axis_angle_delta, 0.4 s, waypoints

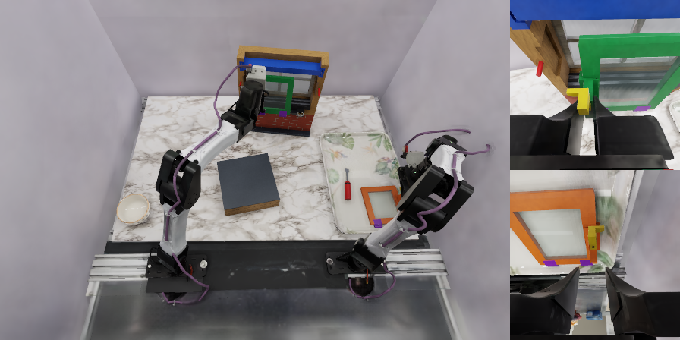R 205 -510 84, 1 -2 -100, 1 -100 2, 37. L 542 26 238, 94 -17 -28, -17 -99 2, 12. Camera -167 47 949, 50 -1 -87, -2 -100 0

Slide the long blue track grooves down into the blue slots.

right gripper: 3.6
left position: 1.1 0.0 -0.2; rotation: 0.66 0.71 -0.25 1.2; gripper: 0.0
